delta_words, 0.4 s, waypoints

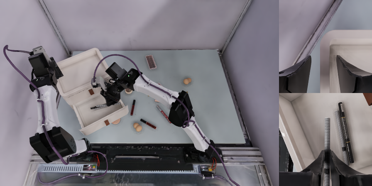R -185 783 409, -72 66 -21, -9 22 97, 9. L -462 679 529, -43 51 74, 87 0 50, 44. Camera 949, -2 86 51, 100 2 0

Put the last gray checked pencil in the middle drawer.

R left 27 down 24 near 15 ccw 2 tipleft 2 close 9 L right 0
